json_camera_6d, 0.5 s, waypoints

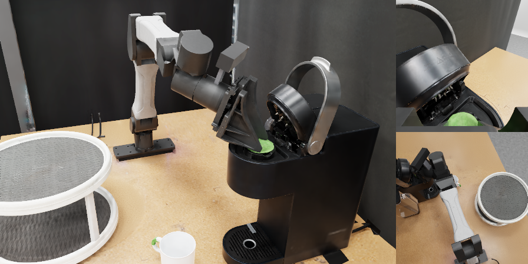R 115 18 673, 87 47 -17, -39 43 -81, 41. Camera 603, 1 -89 -45
{"arm": {"position": [0.115, 0.018, 0.673], "rotation": [0.311, -0.769, -0.558, -0.393, 0.431, -0.813], "gripper": 0.041}}

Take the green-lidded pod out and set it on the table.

{"arm": {"position": [0.120, -0.031, 0.638], "rotation": [0.283, -0.822, -0.495, -0.386, 0.375, -0.843], "gripper": 0.031}}
